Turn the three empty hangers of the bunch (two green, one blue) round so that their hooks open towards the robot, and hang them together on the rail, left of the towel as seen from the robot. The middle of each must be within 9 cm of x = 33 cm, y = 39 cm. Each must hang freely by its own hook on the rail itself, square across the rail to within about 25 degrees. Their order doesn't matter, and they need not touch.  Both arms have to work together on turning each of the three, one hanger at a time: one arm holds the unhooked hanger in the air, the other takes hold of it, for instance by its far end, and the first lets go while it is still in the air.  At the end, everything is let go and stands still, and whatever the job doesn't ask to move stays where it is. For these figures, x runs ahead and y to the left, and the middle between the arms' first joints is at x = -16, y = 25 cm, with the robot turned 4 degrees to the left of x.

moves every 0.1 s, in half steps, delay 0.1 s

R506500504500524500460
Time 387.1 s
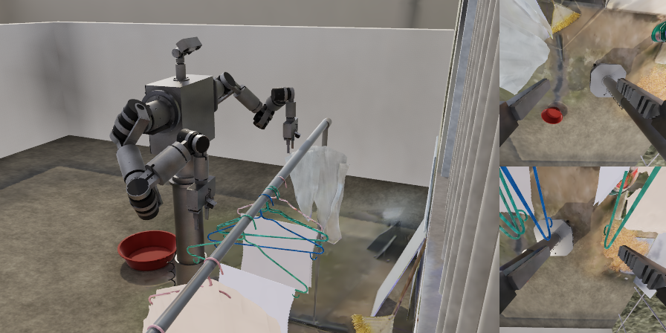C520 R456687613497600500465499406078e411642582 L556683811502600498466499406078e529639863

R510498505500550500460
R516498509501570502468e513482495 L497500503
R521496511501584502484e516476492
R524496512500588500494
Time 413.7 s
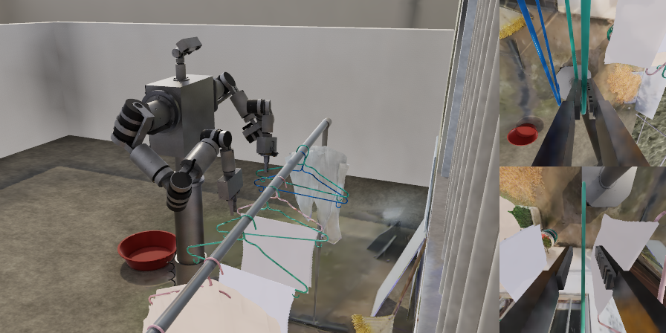C520 R484693647509600497535500593026e440645604 L519686738498596473459475413007e521651811

L478536510
L486538507
L491534505
L493530503
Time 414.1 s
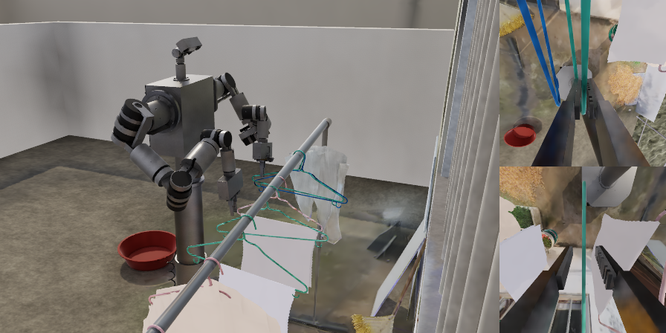C520 R484693647509600497536500593026e440644604 L516694740499596473460475412007e517656814

L496516501e480518499
L498504501e485512495
hold
hold
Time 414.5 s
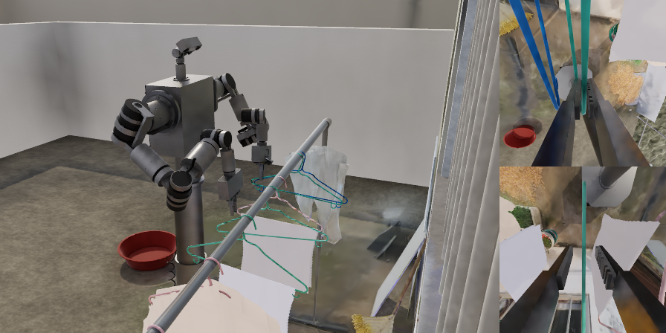C520 R484693647509600497535500594026e440644604 L515696741499596473460475412007e515659815

hold
R500522500 L500500500500498500520
R500546500 L500500500500498500520
R497550499 L500500500500500500508
R499544498
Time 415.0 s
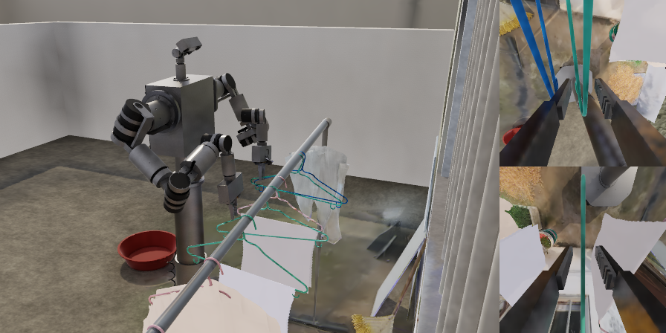C520 R484700647510599497535499594026e438646604 L515696741499596473461475411026e515659814

R500524500500500500474 Le489508493
R500506500500500500474 Le489508493
R500500500500500500493
R500500500500500500493
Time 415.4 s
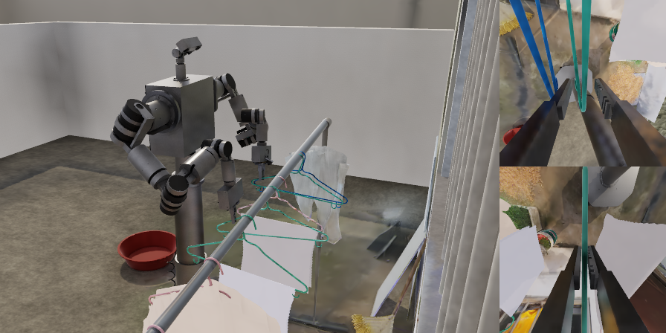C520 R484703647510599497535500593008e437648604 L515696741499596473461475411026e514659814

R500500500500500500493
R492484501501498504493 L500484506503508501500
R486466503502498506493 L500466511504514500500
R483460500503496507493 L503456509504520500500
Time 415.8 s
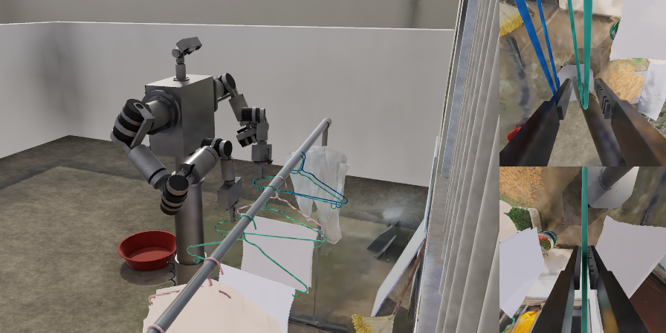C520 R482700646507600498535500594008e437647603 L515693742497597475456476413026e516657813

R480460499503492507493 L508454510505524502500
R478462493505490507493 L515454507506526500500
R476462488505488507493 L520456503507530495500e548432491
R472468483504486505493 L523460498506532493500e548426493
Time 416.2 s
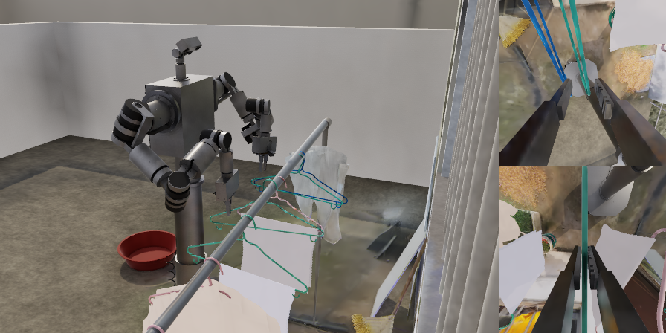C520 R477692646501600501528498596007e438643601 L517683743493598480439480423026e522648810

R470472481504486505493 L527464498508532493500
R469476480504486505493 L522468496506532493500
R467478480506484504493 L519468493504534494500
R461480476506482504493 L514472493502534495500e520450490
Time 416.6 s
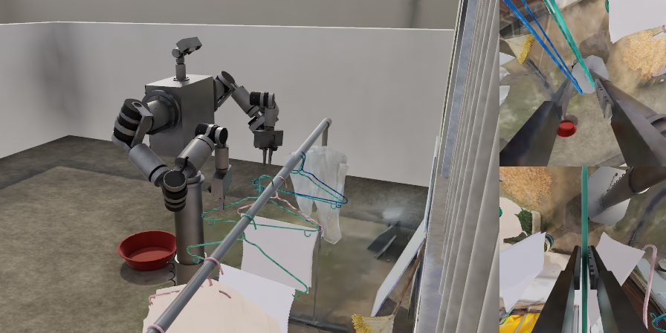C520 R471686642498600505517495599007e435641596 L522676742494599487421487440026e529636807

R460480472504482505493e471478462 L511476494502534493500e517454494
R460486466504480505493e465476458 L507478495502534495500
R459490458507478506493 L504480494500534496500
R458494434505474507493 L498482494499534498500
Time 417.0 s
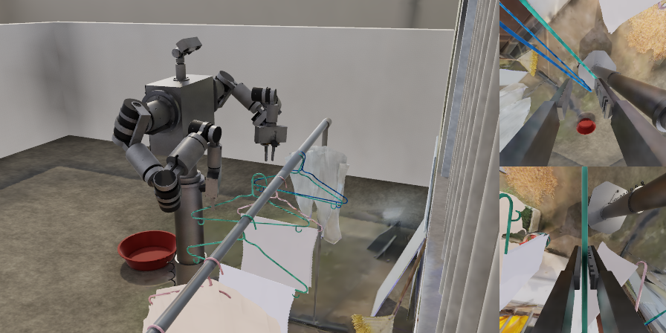C520 R462683634493599508501492600007e427637588 L524672741495599489408491463026e531628805

R460498415502468506493 L493482494500534500500
R466498404500466500493 L488484496500534500500
R473496399499464496493 L484486497498536501500
R475490405497466493493 L480488499500536504500
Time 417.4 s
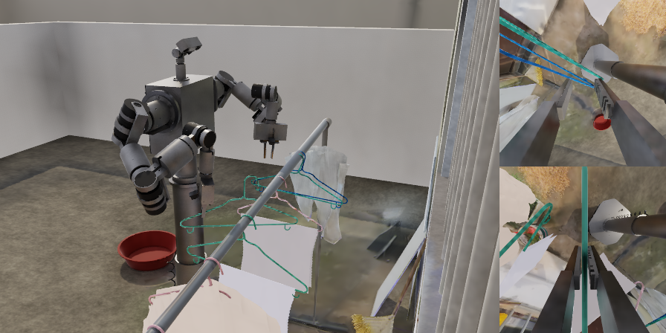C520 R455682615491599506472491596007e414634580 L522668740492599490401491489026e531624804

R476486413497466491493 L477488500500534506500
R478482425498464488493e428470473 L472490500500534506500
R478478436500466487493e428470478 L469492503501534508500
R484476457501466487493 L467492504502532510500
